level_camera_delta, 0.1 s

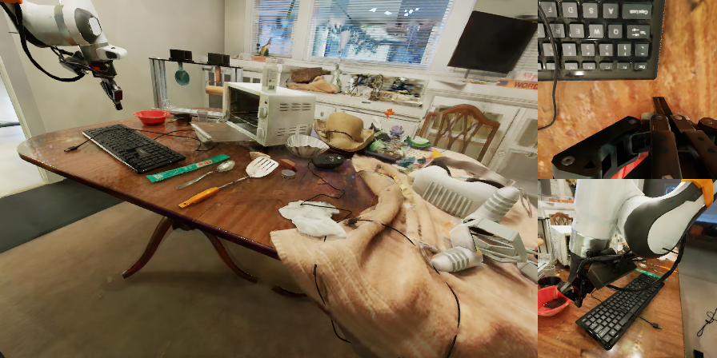R -570 203 914, 6 98 21, -78 -9 62, 0. Camera 294, 4 45 89, 100 -9 0

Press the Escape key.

R499503499500500500501
